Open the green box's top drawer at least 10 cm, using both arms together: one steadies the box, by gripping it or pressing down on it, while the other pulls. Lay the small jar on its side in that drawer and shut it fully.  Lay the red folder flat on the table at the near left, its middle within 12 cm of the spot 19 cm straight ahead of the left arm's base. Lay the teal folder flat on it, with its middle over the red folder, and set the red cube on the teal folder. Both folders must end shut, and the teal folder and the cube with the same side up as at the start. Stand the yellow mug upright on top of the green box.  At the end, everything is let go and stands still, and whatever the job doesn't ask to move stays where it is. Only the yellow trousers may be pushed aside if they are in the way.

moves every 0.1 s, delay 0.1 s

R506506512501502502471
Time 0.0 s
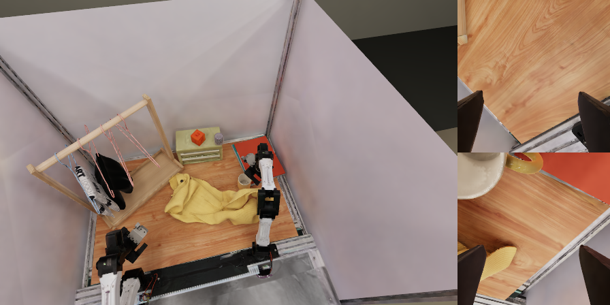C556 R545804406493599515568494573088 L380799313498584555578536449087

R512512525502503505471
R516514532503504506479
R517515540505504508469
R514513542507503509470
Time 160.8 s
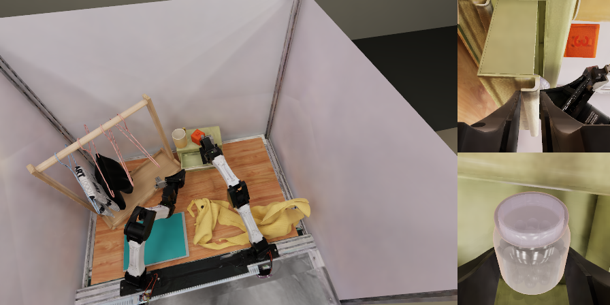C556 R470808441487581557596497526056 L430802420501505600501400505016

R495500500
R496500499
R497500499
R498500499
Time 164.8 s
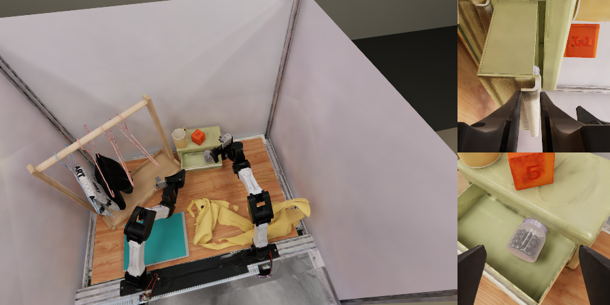C556 R480774439430522568571506571087 L430802420501505600501400505016

R498474505513493508500
R499472503512496507500
R501474505511499506500
R503477506510500505500
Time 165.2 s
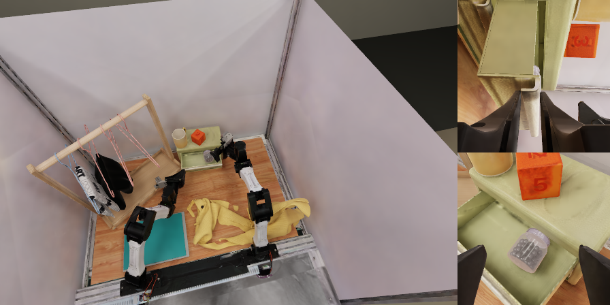C556 R479772440424515563564505577087 L430802420501505600501400505016

R504480506509501504500
R503484505508501504500
R503487504506501503500
R503491503505501502500
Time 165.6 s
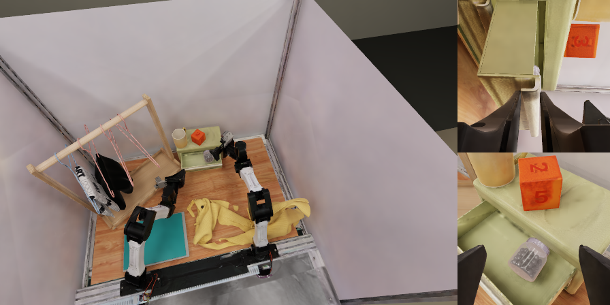C556 R479769440423510563564504577087 L430802420501505600501400505016

R502494502503501501500
R500497501
hold
hold
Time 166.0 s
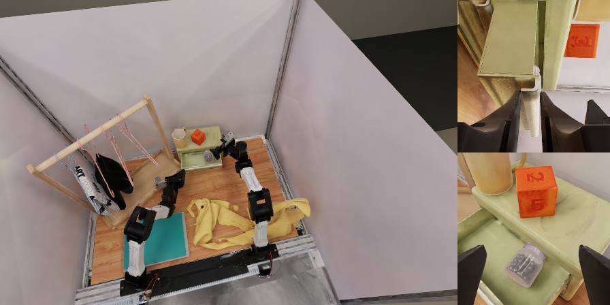C556 R479767441423507564564502577087 L430802420501505600501400505016

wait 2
R491508509499498498500 L499499511
R481514519498496497500 L497499522
R479515521498496497500 L497500523
R473520524497495496500 L495501526
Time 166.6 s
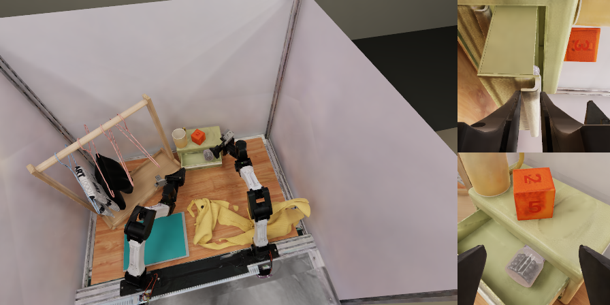C556 R478768445423507564564502577087 L430802423501506600501400506016

R468521521496494495500 L495501527
R471512519499494496500 L495501524
R471514518498495496500 L495501527
R471518517498495496500 L494501529
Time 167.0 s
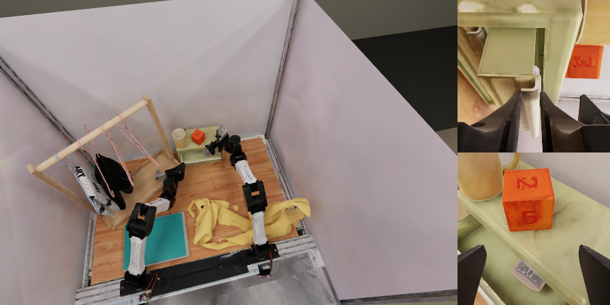C556 R471774452421510561561503579087 L429802431500506600501400506016

R469515519499495496500 L493501536
R468515517499496497500 L493502537
R470515513498497497500 L495502528
R473512512498499497500 L496502519
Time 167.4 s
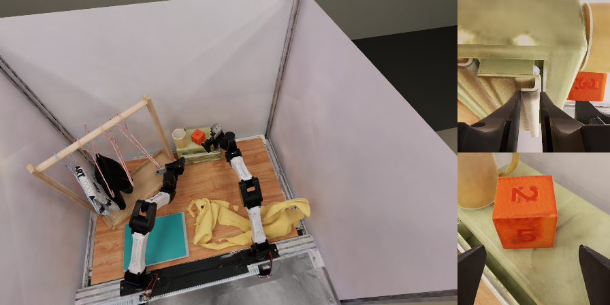C556 R463778459419512558558503581087 L427802442500506600501400506016

R475509511 L497502511
R478509511 L498501508
R481510509 L498502507
R487509506 L499502505
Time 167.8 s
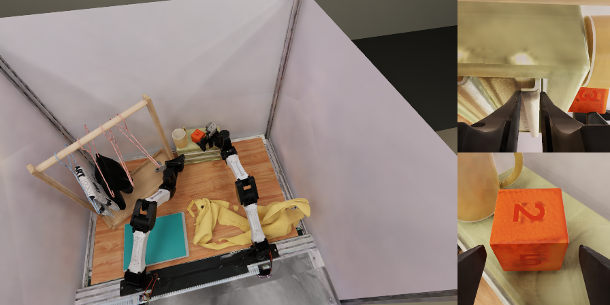C556 R456780462418513556557503582087 L426802446500506600501400506016

R489508505 L499502504
R490505505 L499502502
R488503506 L499502502
R487504505 L499502501
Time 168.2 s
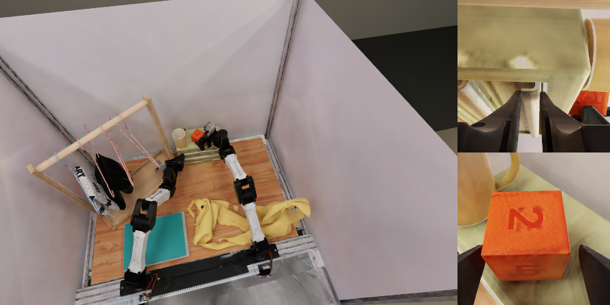C556 R454782464419513557558503582087 L426802447500506600501400506016

R486507504 L499502501
R487508503 L499502501
R490506501 L499502501
R493505500 L499502501
